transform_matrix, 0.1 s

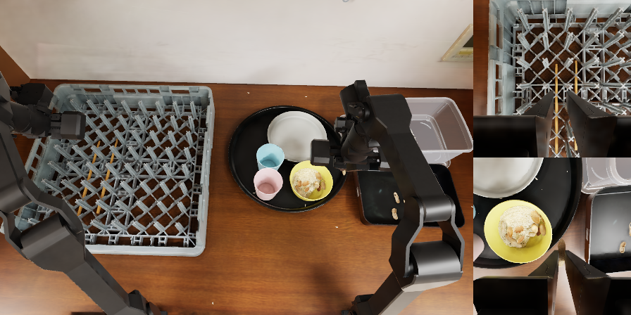R 352 -227 144, 0 -8 -100, -13 -99 8, 5. L 434 477 200, 38 0 -92, -3 -100 -1, 13. Camera 56 40 805, 44 0 -90, 0 -100 -1
right matrix: 0.992 -0.129 -0.003 0.352 -0.129 -0.989 -0.076 -0.227 0.007 0.075 -0.997 0.144; gripper: 0.005
left matrix: 0.923 -0.035 0.383 0.434 -0.038 -0.999 0.000 0.477 0.383 -0.015 -0.924 0.200; gripper: 0.013

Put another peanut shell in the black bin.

right matrix: 0.922 -0.387 -0.018 0.341 -0.387 -0.921 -0.034 -0.291 -0.004 0.038 -0.999 0.098; gripper: 0.003
left matrix: 0.924 -0.035 0.382 0.434 -0.038 -0.999 0.000 0.477 0.381 -0.015 -0.924 0.200
